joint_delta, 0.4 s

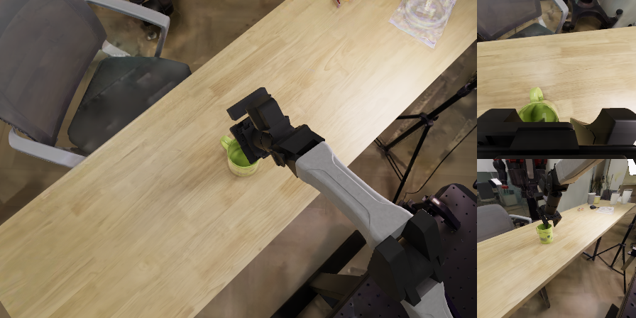R joints -10 149 128 -34 0 0, 589 -106 79, 56 -10 -83, -17 -98 0, 54. Camera 439 120 855, 20 -21 -96, -72 -69 0

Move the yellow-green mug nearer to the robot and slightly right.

R498503502500496501499
